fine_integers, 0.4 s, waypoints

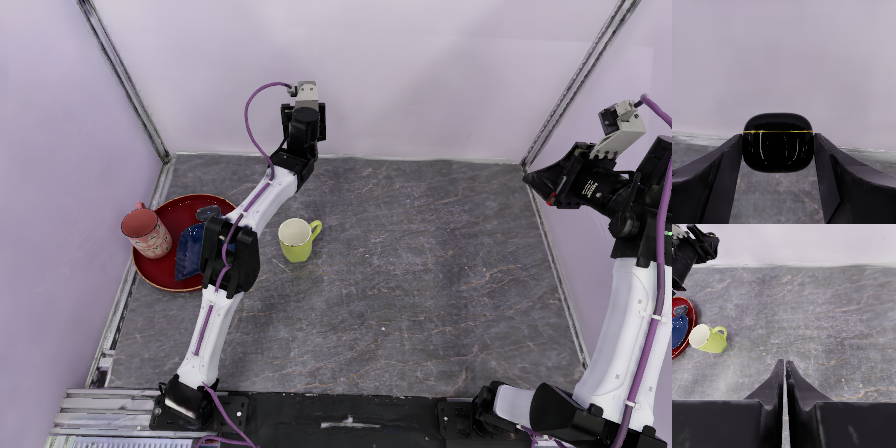R 332 -309 430, 87 36 -35, 25 -91 -33, 0. L 679 117 224, 98 10 -15, 10 -99 -1, 54. Camera -101 24 939, 54 0 -84, 2 -100 1
33153,-30902,43045,-22861,-428,-14764,0,67924,11670,22395,-23208,-1080,-19999,5420

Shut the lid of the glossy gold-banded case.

33164,-30906,43060,-22859,-430,-14768,0,67507,18136,18255,-24044,-3123,-17650,3090
